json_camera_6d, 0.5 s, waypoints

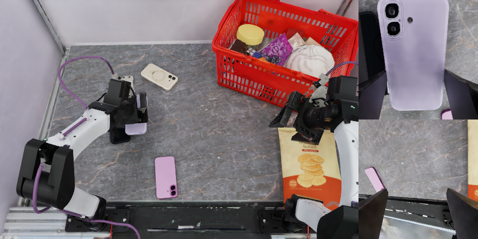R 312 28 843, -30 1 96, 85 46 26, 82. L -156 -9 1013, 16 -12 98, 98 -6 -17, 75. Camera 957, -3 -49 -87
{"right": {"position": [0.312, 0.028, 0.843], "rotation": [0.439, -0.886, 0.147, 0.848, 0.463, 0.257], "gripper": 0.082}, "left": {"position": [-0.156, -0.009, 1.013], "rotation": [-0.083, -0.991, -0.106, 0.983, -0.064, -0.172], "gripper": 0.075}}

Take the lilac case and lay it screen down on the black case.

{"right": {"position": [0.399, 0.050, 0.867], "rotation": [0.070, -0.993, -0.090, 0.994, 0.077, -0.077], "gripper": 0.083}, "left": {"position": [-0.188, -0.001, 1.031], "rotation": [-0.151, -0.988, 0.010, 0.988, -0.151, 0.033], "gripper": 0.058}}
